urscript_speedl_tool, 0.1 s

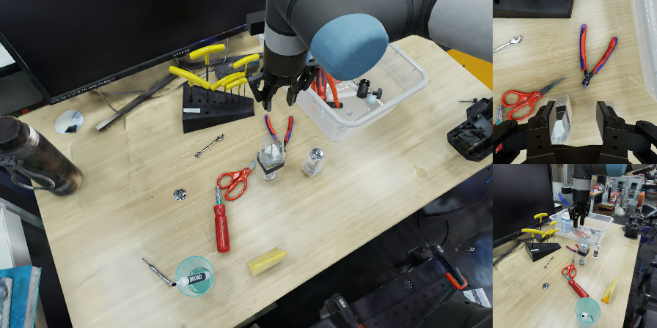R 64 516 409, 0 100 0, 96 0 30, 40. Camera 715, -1 89 46, 100 1 0

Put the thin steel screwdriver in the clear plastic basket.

speedl(in_tool([-0.132, -0.238, 0.003, 0.00, -0.03, -0.40]), a=5)
rq_move(134)
